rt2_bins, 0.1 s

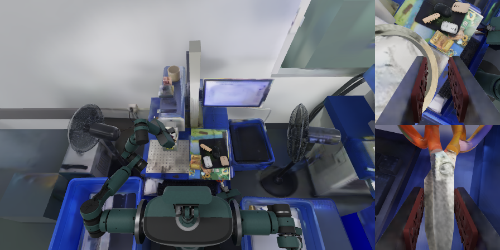R 294 -240 29, 70 19 -69, 27 -96 0, 22. L 414 92 542, 23 -40 -89, -86 -50 0, 15. Camera -126 -17 1490, 55 2 -83, 1 -100 -2

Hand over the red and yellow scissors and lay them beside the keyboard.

0 128 128 128 128 128 128 147 128 129 122 127 127 128 208
